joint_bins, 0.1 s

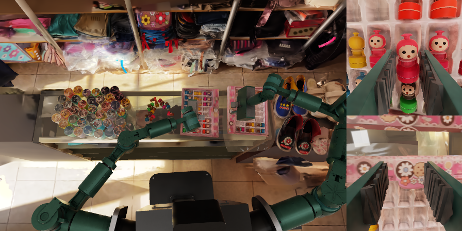R joints -19 43 11 -92 76 72 -23, 463 -290 101, 15 20 -97, 98 -13 13, 34. L joints 11 112 8 -33 -83 65 25, 438 -89 42, 14 -21 -97, -98 13 -17, 23. Camera 78 45 1272, 30 -1 -95, -6 -100 -1

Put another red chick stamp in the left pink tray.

128 128 128 128 128 128 128 111 128 128 128 130 127 128 129 66
